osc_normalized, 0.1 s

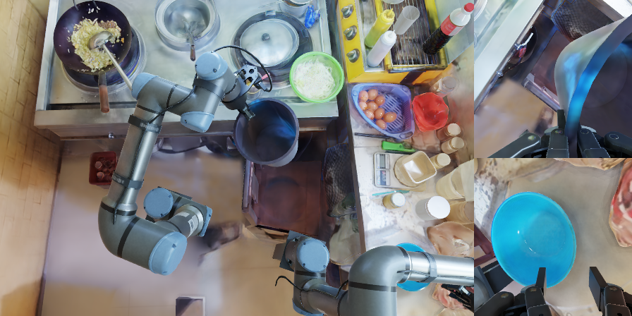R 34 -789 990, 16 32 -93, -42 -83 -36, 44. L 350 68 1234, 7 -33 -94, -59 -78 23, 5. Camera -72 -35 2303, 24 8 -97, 31 -95 0

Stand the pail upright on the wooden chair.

[0.000, 0.000, 0.000, 0.000, 0.000, 0.000, 0.00, 0.104, -0.065, -0.100, 0.018, 0.000, -0.086, 1.00]
